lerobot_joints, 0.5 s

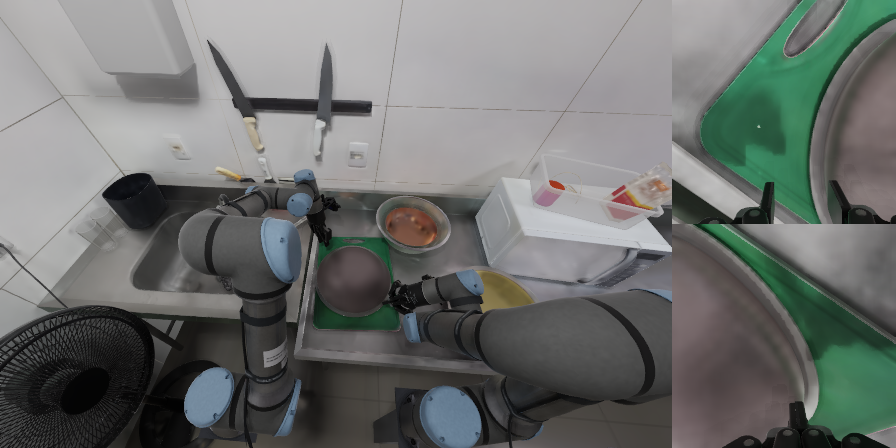R joints -80 -96 -151 -8 131 69, 332 -178 63, 8 68 -73, -79 -41 -46, 0. L joints -91 -119 -91 -73 77 45, 580 73 71, -22 -23 -95, -67 -67 32, 40. Camera -65 -21 938, 65 4 -76, 7 -100 0
{"right_j1.pos": -79.7, "right_j2.pos": -95.6, "right_j3.pos": -151.3, "right_j4.pos": -8.1, "right_j5.pos": 130.7, "right_j6.pos": 69.3, "right_grip.pos": 0, "left_j1.pos": -91.2, "left_j2.pos": -119.2, "left_j3.pos": -91.1, "left_j4.pos": -72.9, "left_j5.pos": 76.8, "left_j6.pos": 45.0, "left_grip.pos": 45}

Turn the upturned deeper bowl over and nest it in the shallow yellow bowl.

{"right_j1.pos": -81.1, "right_j2.pos": -107.9, "right_j3.pos": -155.3, "right_j4.pos": 15.1, "right_j5.pos": 133.1, "right_j6.pos": 73.1, "right_grip.pos": 0, "left_j1.pos": -91.1, "left_j2.pos": -120.7, "left_j3.pos": -92.8, "left_j4.pos": -69.7, "left_j5.pos": 76.8, "left_j6.pos": 45.1, "left_grip.pos": 46}
